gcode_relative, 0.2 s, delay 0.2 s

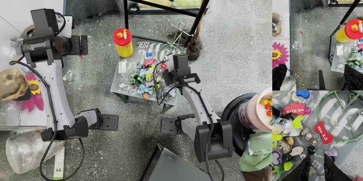R 260 -132 69, 41 21 -89, 46 -89 1, 24. L 273 261 318, 46 2 -89, 3 -100 -1, 94. Camera -30 -17 982, 20 4 -98, 6 -100 -3

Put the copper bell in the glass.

T1 G91 G1 X0.5 Y1.8 Z-5.2 A-0.1 B0.1 C0.1 S22.8
